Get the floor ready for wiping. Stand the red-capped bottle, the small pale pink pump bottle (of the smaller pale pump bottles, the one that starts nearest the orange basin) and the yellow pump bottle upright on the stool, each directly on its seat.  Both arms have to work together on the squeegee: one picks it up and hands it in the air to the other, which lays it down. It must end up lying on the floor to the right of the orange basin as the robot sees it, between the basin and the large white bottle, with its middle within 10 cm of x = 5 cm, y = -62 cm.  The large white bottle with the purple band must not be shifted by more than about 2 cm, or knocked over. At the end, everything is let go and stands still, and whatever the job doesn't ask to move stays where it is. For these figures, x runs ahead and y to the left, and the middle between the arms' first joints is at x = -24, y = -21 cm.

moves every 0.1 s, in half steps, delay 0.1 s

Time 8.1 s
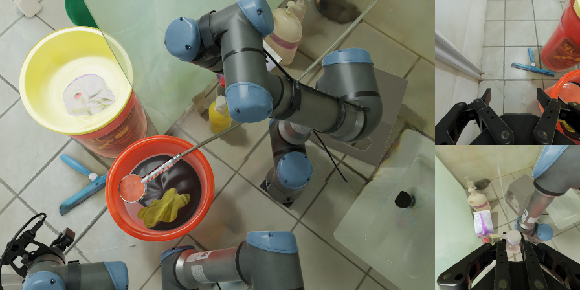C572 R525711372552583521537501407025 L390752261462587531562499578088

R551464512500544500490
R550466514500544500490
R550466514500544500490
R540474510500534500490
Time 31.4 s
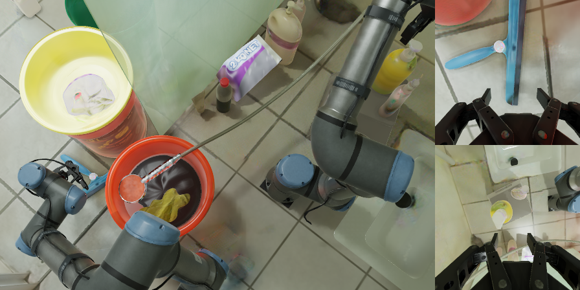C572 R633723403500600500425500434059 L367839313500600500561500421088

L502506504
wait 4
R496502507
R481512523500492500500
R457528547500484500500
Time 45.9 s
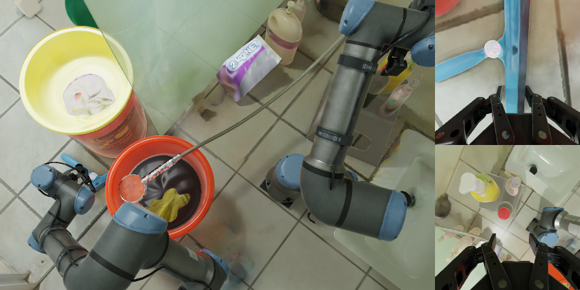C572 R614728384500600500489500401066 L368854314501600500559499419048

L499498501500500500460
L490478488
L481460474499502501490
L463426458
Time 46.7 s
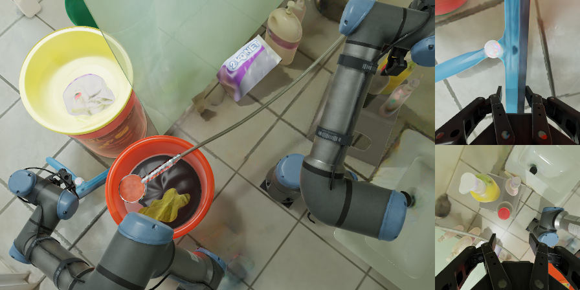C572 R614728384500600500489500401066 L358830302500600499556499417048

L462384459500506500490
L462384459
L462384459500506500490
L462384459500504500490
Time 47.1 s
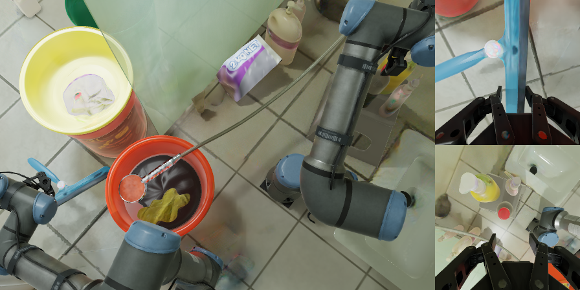C572 R614728384500600500489500401066 L352811296500600499554499416048

L462384459500506500490
L462384459500506500490
L462384459
L474382460500506500490
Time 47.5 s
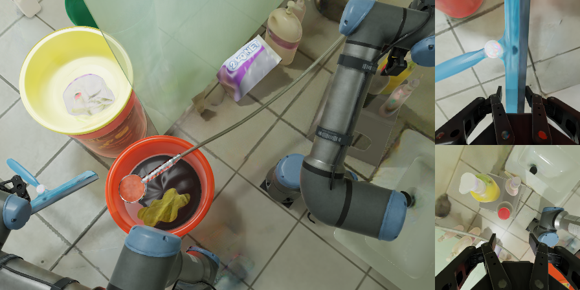C572 R614728384500600500489500401066 L345789289500600499550499414048

L486380462
L514380473
L535382480
L568396492
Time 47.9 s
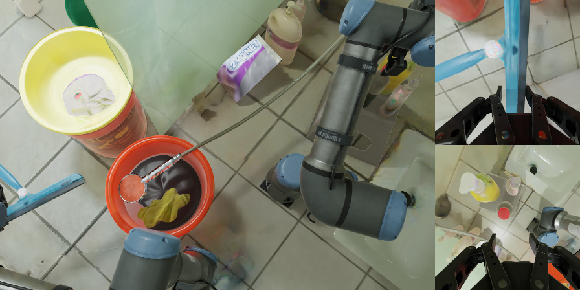C572 R614728384500600500489500401066 L346767283500600499549499413048

L582406499
L599420507
L602424510500498500490
L607428511500496500490
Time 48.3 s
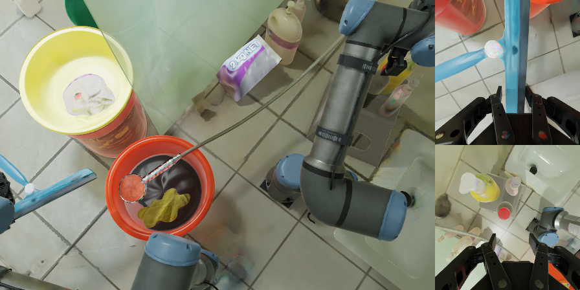C572 R614728384500600500489500401066 L362751284500600499549499413048

L605428513
L605428513500496500490
L605428513
L605428513
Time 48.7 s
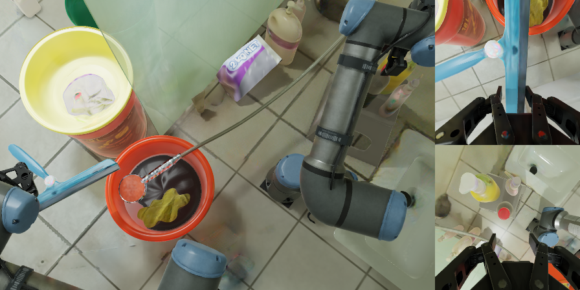C572 R614728384500600500489500401066 L382738286501600499551499414048

L604428511501498501490
L604428511
L607428511500496500490
L605430513
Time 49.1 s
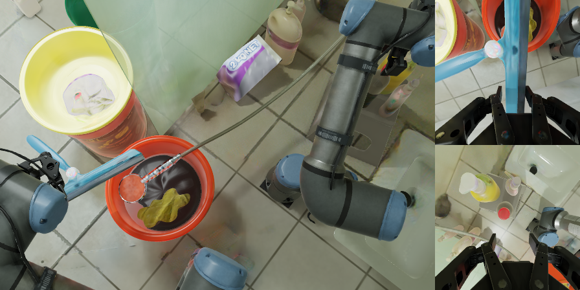C572 R614728384500600500489500401066 L404723288500600500553500415048

L601432511500496500490
L580446508
L560458506
L530480503
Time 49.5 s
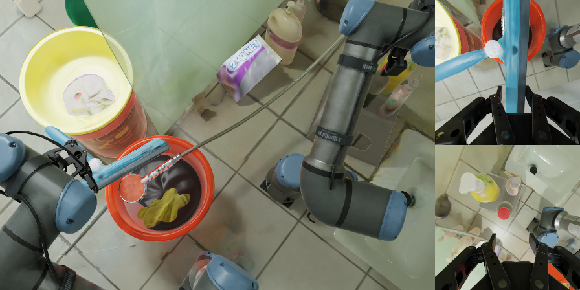C572 R614728384500600500489500401066 L417714289500600500554500416048

L513492504
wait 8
L504502504
L516508515500498500490
L532516533500494500490
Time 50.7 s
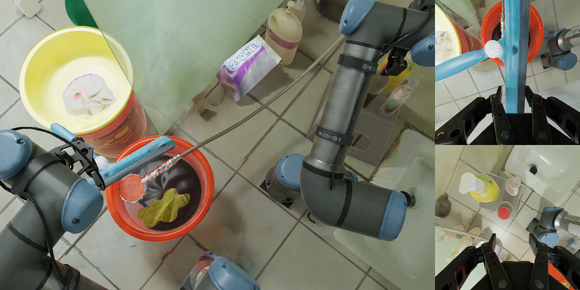C572 R614728384500600500489500401066 L420714292500600500555500416048

L553524549500492500490
L573532559500492500490
L592540566500490500490
L609546568500488500490
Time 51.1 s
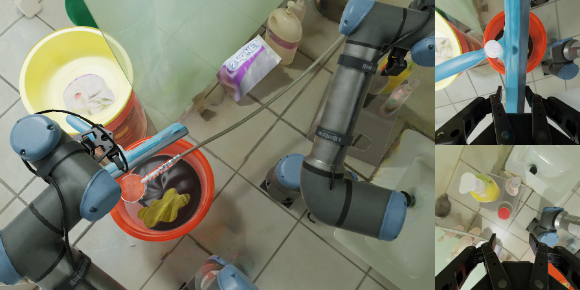C572 R614728384500600500489500401066 L431720301500600500559499419048

L623550567500488500490
L637552561500488500490
L648554552501488501490
L653556540501486501490
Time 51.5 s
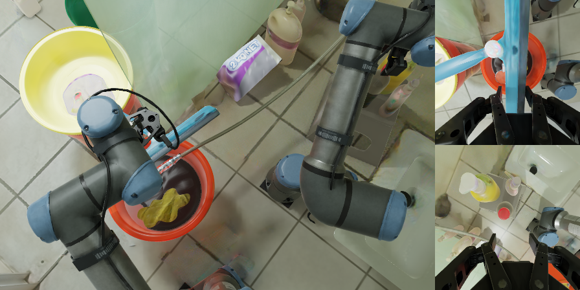C572 R614728384500600500489500401066 L459731314500600500566500425048

L651556528500488500490
L645552514500488500490
L636548503500490500490
L622542495501490501490
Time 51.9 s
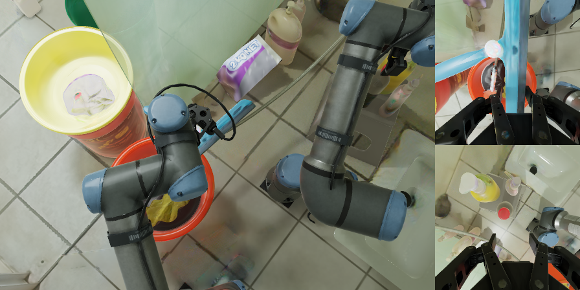C572 R614728384500600500489500401066 L483740317500600500571500429048

L600536492500492500490
L575526490500494500490
L545516492
L518506495
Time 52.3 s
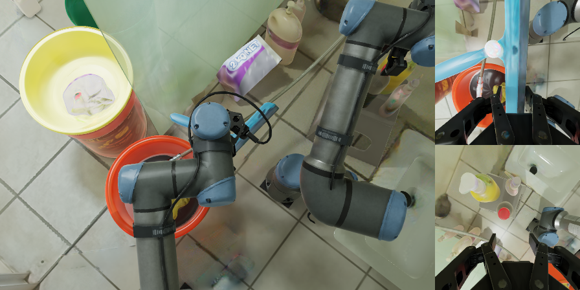C572 R614728384500600500489500401066 L498745316500600499573499432048

hold
hold
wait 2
R490502505501498501500
R461506510500490506500
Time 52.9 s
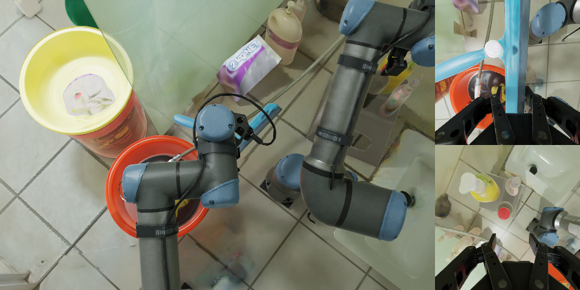C572 R613728384500600500490500401066 L498745315500600500573499432048

R420514516502478513500
R379520516501466520500
R348522509498458526500
R326522494496452528500
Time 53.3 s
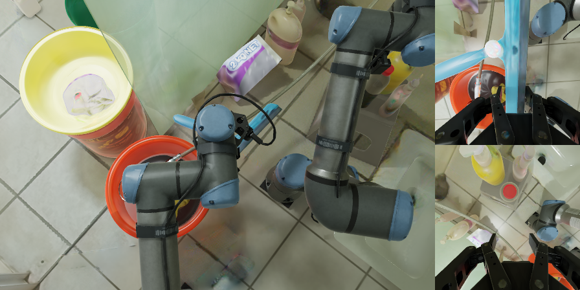C572 R594731387489599500508500400066 L498745315500600500573500432048

R315522471493446531500
R318522447490444532500
R329518426487442532500
R346516410484444529500
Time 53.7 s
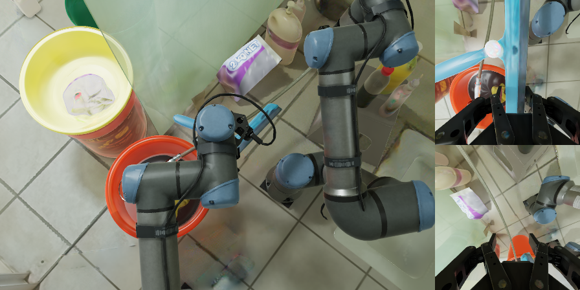C572 R557735377470594484546500411066 L498745315500600500573500432048

R370512402483448528500
R398510401483454522500
R426506412485462519500
R449504429488470513500
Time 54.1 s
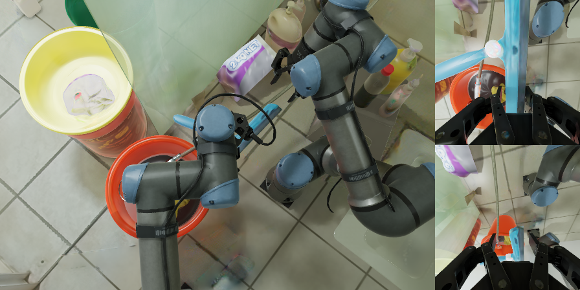C572 R540736361465588467568500427066 L498745315500600500573500432048

R471504454492482509500
R489502479496492502500
R498502496
hold
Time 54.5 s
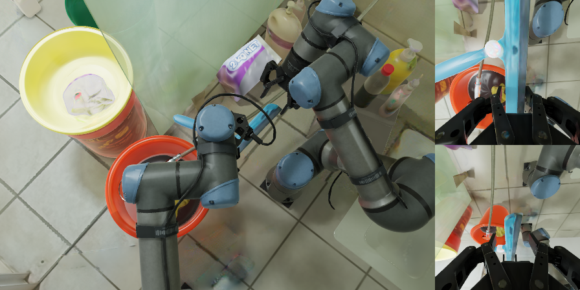C572 R536737355464585461573500432066 L498745315500600500573500432048

hold
hold
R488524492
R468564473
R462582462
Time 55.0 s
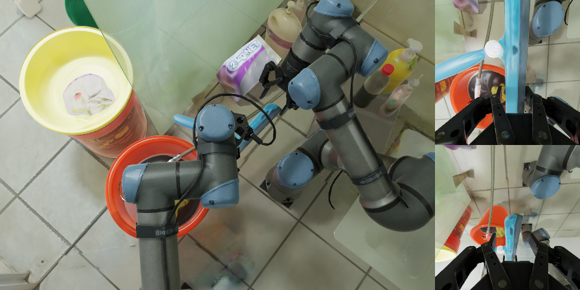C572 R533743353465585461573500432066 L498745315500600500573500432048

R476552473
R494516492
hold
hold
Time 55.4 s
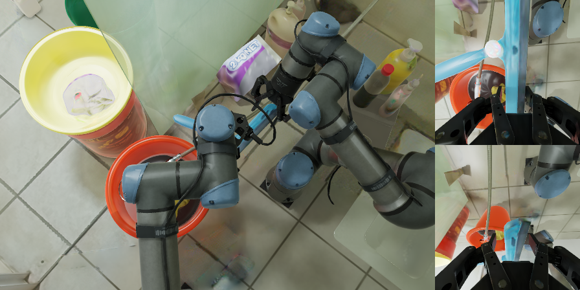C572 R531748351465585461573500432066 L498745315500600500573500432048

hold
R500498500500500500460
R500498500500500500460
R500498500500500500460
R500498500500500500460
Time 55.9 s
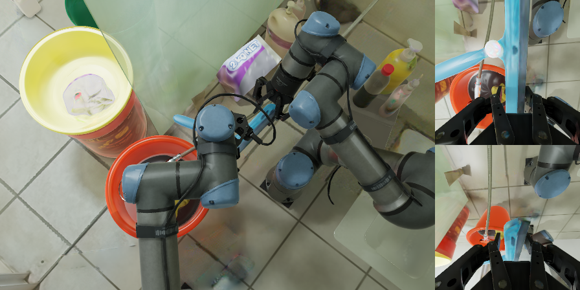C572 R531748351465585461573499432044 L498745315500600500574500432048

R500498500501500501460
R500498500501500501460
R500498500501500501460
hold
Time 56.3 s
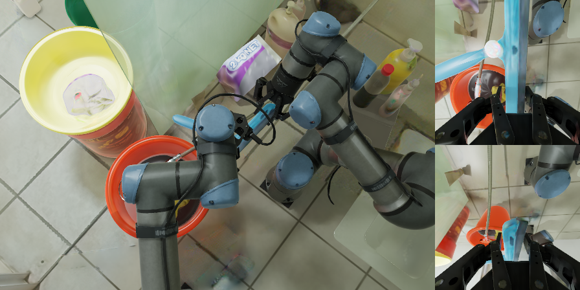C572 R531747351464585462573500432044 L498745315500600500574500432048

hold
hold
L501500501500500500540
L501500501500500500540
L501500501500500500540
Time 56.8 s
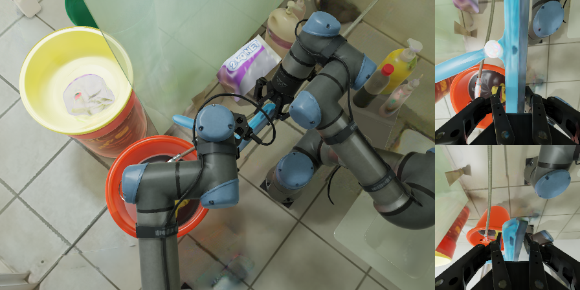C572 R531747351464585462573500432044 L498745315500600500573500432055

L501498501500500500532
L497478497500500500519
L493458493500500500506
L471438481
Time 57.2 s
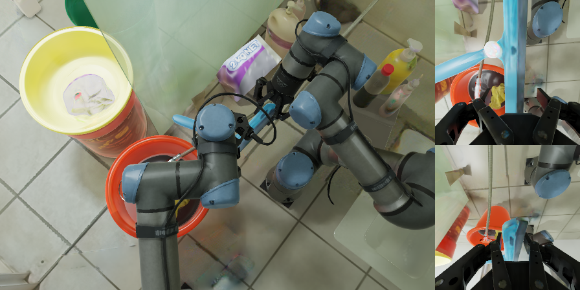C572 R531747351464585462573500432044 L498742315500600500573500432088

L452432469
L432432459
L424434452
L420438451
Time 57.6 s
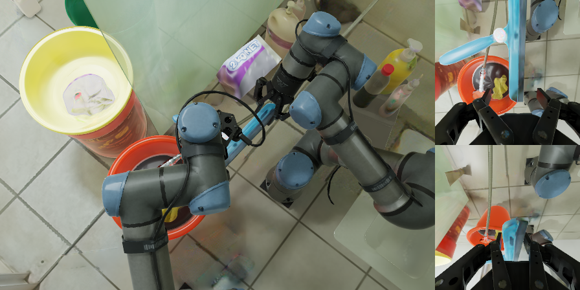C572 R531747351464585462573500432044 L487730308500600499573499432088

L419438450
L420440451
L419440450
L423442454
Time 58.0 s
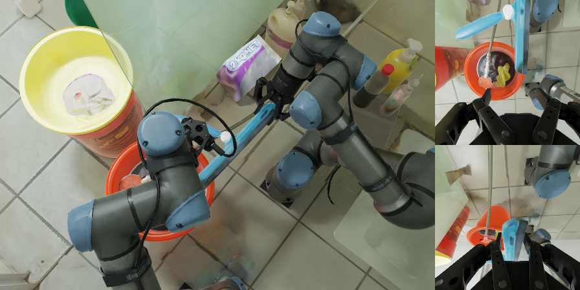C572 R531747351464585462573500432044 L471718298500600499573499432088

L425444455
L443456464
L456468473
L478484488
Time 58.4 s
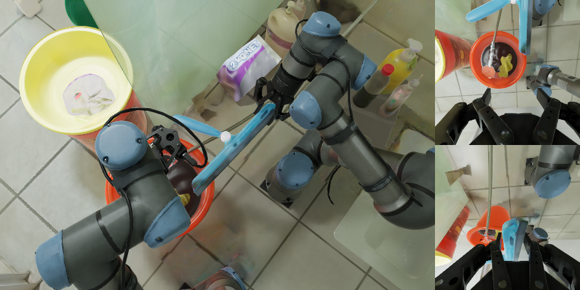C572 R531747351464585462573500432044 L461710292500600500573500432088

L490494496
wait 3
R508508500500498497490
R518514498500496494490
R527520497498494493490
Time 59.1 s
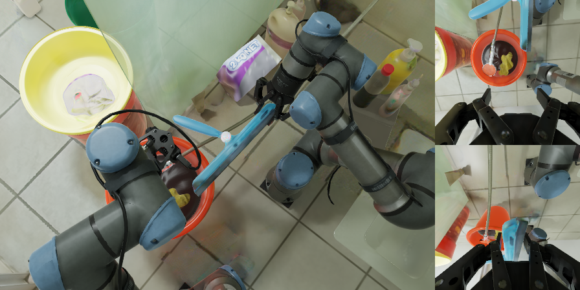C572 R533749350467586461575499433044 L460710291500600500573500432088

R528522499498494493490
R523518499498494493490
R522518496498494493490
R524516495497494492490
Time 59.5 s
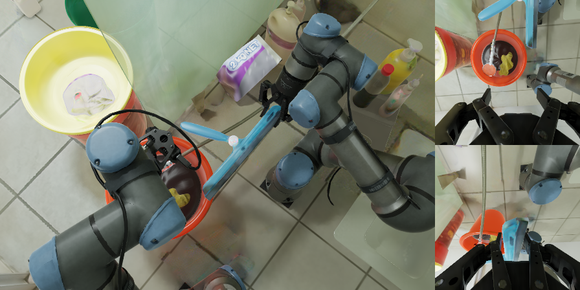C572 R537752350472587459577495436044 L460710291500600500573500432088

R527518495497496492490
R527518495495496490490
R528520493495496490490
R528520493495494490490
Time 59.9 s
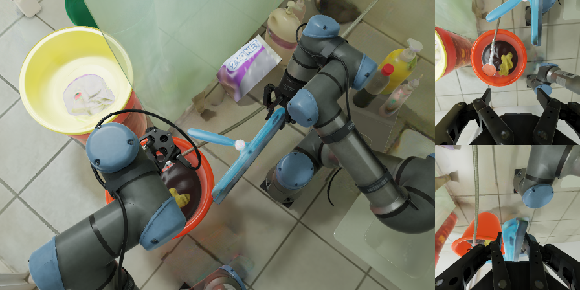C572 R542755349478587457578489439044 L460710291500600500573500432088

R528520493498494490490
R520512496498496493490
R520512496498496493490
R522514493495496493490
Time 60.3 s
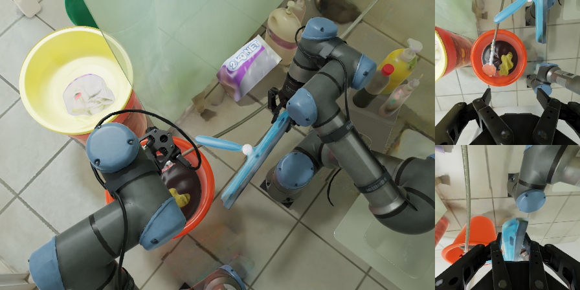C572 R546757348483588455579486441044 L460710291500600500573500432088

R528516493494496492490
R529516492494496492490
R528516493495496490490
R529518492495496490490
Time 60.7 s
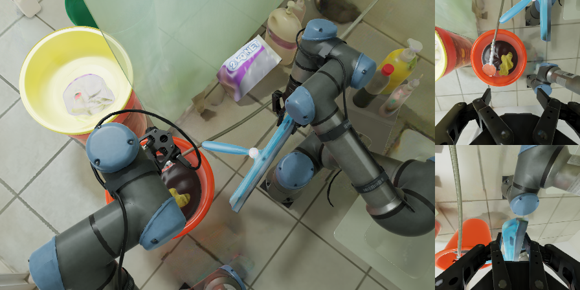C572 R552760346489587452580479444044 L460710291500600500573500432088

R529516492495496490490
R524512495495496493490
R522514496494496492490
R524516495494498492490
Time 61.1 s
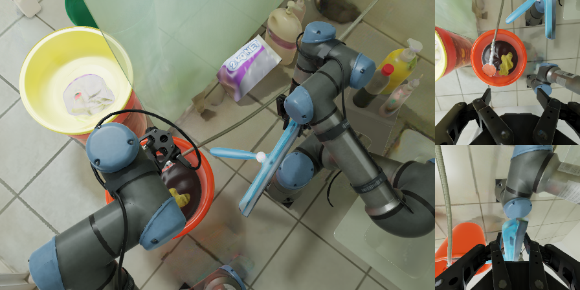C572 R556762345494586450580475446044 L460710291500600500573500432088

R528518493493500490490
R528518493493500490490
R529518495493500490490
R528518493493498490490
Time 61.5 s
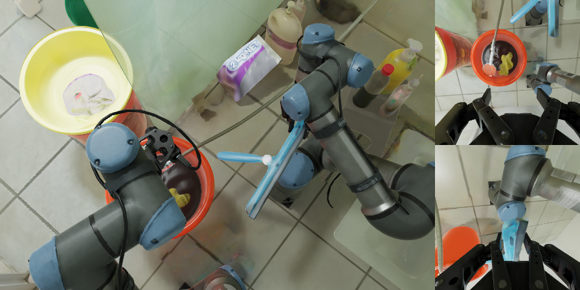C572 R561765344499584446579468448044 L460710291500600500573500432088

R528518493493498490490
R521524501493502490490
R514528508495508490490
R508530512497512492490
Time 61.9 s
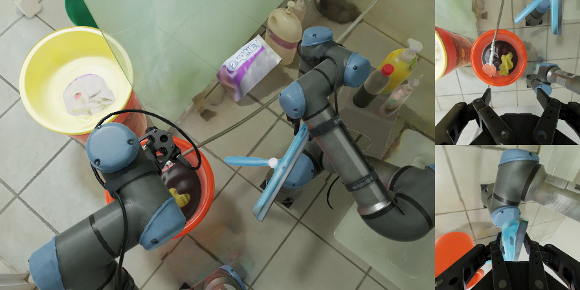C572 R565769344503582443576461448044 L460710291500600500573500432088

R506530511498512493490
R506530511497512494490
R507526510497510494490
R502524513498512496490
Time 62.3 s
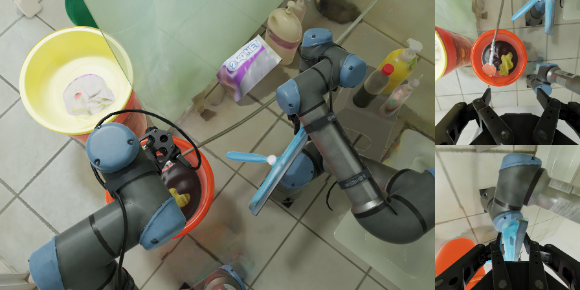C572 R566775347502581442570458443044 L460710291500600500573500432087

R496526516501514496490
R492528520503516497490
R491528519503514497490
R492526517503514500490
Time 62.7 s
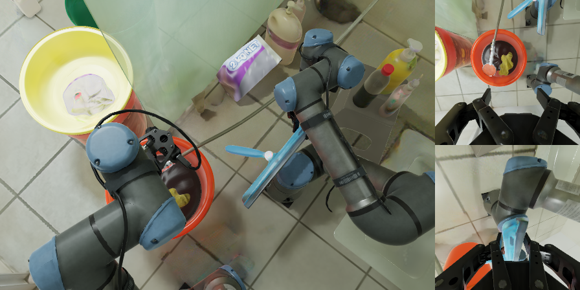C572 R565779350498583444564458436044 L460710291500600500573500432087

R494522516503512500490
R494522516503512500490
R492524517504512498490
R492526517506514500490
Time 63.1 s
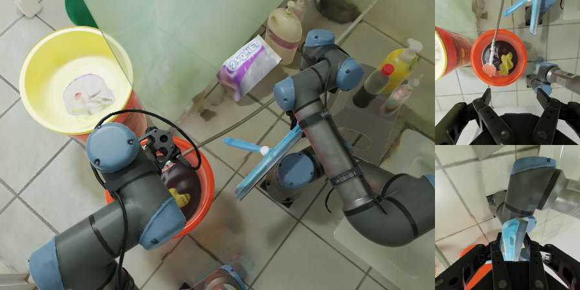C572 R564783353495584446559459431044 L460710291500600500573500432087

R492526520504516501490
R491526519504516501490
R493522513503512500490
R495522512504510501490
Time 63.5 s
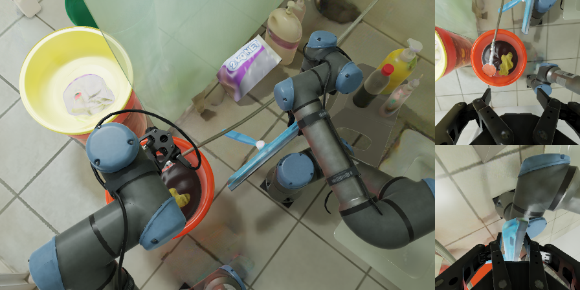C572 R562788357489586450552462424044 L460710291500600500573500432087

R499524513506510503490
R498530514506514503490
R498530514507514501490
R496530516507514501490
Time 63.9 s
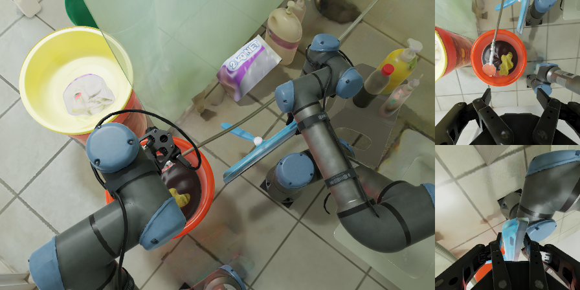C572 R562792359485587454547466419044 L460710291500600500573500432087

R498522511506510503490
R500524506504508504490
R503528503506506503490
R504534504507508504490
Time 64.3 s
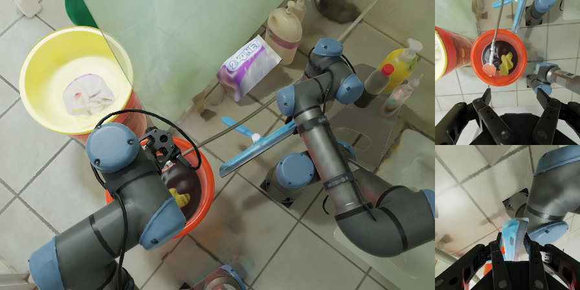C572 R561797361481589459543470415044 L460710291500600500573500432087

R503534506507508504490
R503532506509508505490
R503532506507508504490
R503526503507506504490
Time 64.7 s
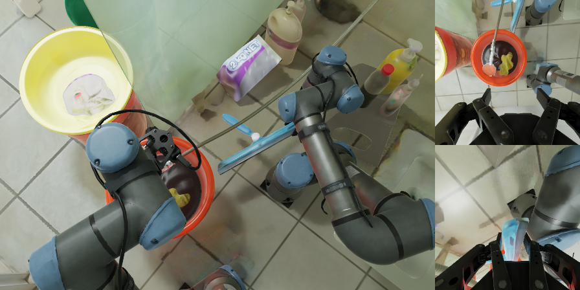C572 R562803362476591465539477411044 L460710291500600500573500432087

R501528501506504505490
R501530501506502505490
R500534503507502507490
R500534503507500507490
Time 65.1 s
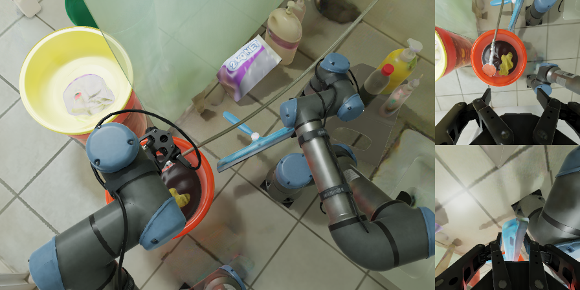C572 R562809363472591470539482410044 L460710291500600500573500432087

R500534503507500507490
R501534501507500507490
R501530501506502505490
R496528504506500508490
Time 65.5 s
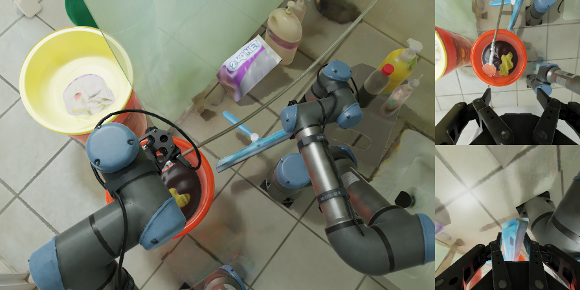C572 R562814363469591474539488409044 L460710291500600500573500432087

R492528509506500508490
R491530510506498511490
R491532510506498508490
R491532510505498510490
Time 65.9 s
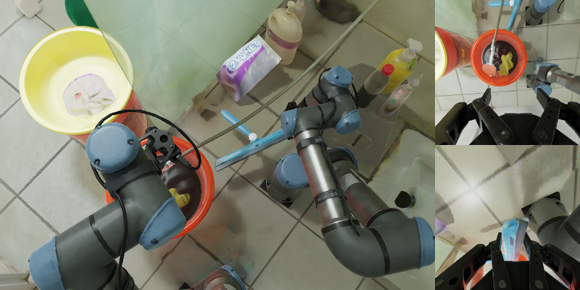C572 R561819365463590478540494409044 L460710291500600500573500432087

R493524507505498507490
R493522510503500508490
R491522513503500508490
R487526518503500511490
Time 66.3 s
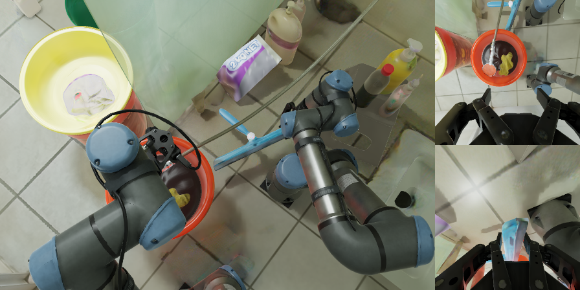C572 R559824368458589481541499409044 L460710291500600500573500432087

R485524516503498511490
R486522515503498508490
R488522516503500508490
R489524517503500508490
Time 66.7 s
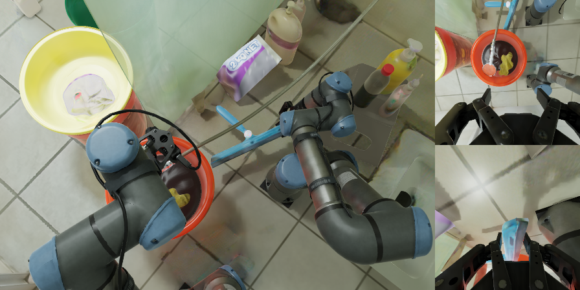C572 R557827371454587482542504409044 L460710291500600500573500432087

R488524519502500510490
R488524519502500507490
R489520515500500506490
R492522514500502506490
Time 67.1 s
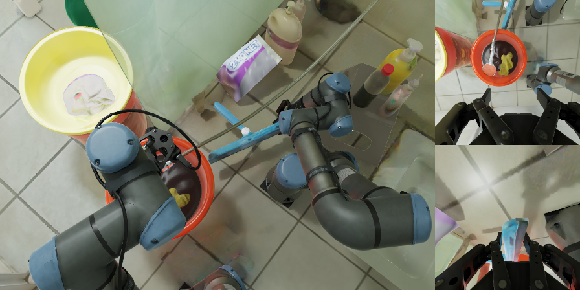C572 R555831375450585484541507409044 L460710291500600500573500432087

R492524514
R494528516500504506490
R494526516
R493522513499502504490
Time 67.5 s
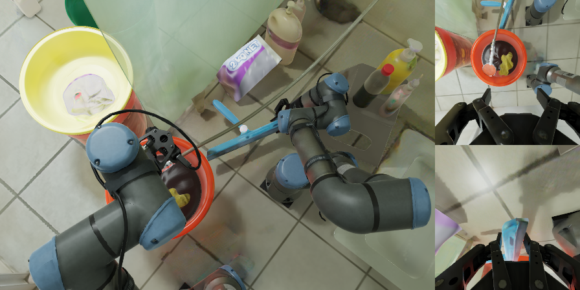C572 R553835378447583485540509409044 L460710291500600500573500432087

R496524513497502503490
R496528513
R499530513497504500490
R498526511496504499490
